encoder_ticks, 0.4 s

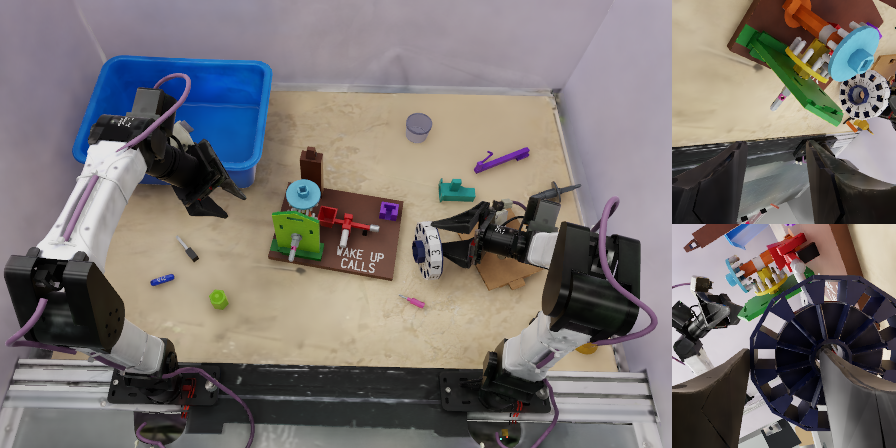R joints -16 96 33 4 -69 55, 286 -210 97, 42 85 -32, -48 -9 -87, 50. L joints -4 87 81 -67 26 -41, 288 189 206, 22 -45 -87, 49 -72 50, 44. Camera -158 -1 963, 47 0 -88, 2 -100 2
1868,3136,2425,2088,1259,2679,50,2001,3039,2967,1291,2342,1577,44

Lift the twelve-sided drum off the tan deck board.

1868,3166,2414,2137,1262,2676,37,2001,3039,2967,1291,2342,1577,44
